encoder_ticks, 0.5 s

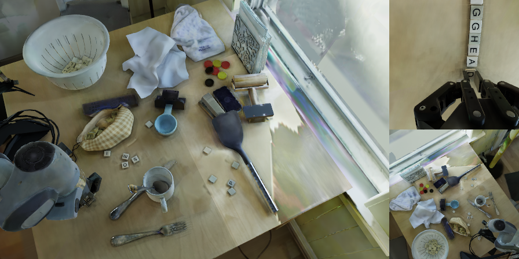R joints 33 19 -9 -155 21 174 94, 366 124 20, 0 0 -100, 100 1 0, 17. Camera 393 -240 897, 35 29 -89, 65 -76 1
2418,2266,1943,281,2285,4023,3113,17

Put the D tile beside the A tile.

2416,2274,1946,286,2287,4026,3114,6
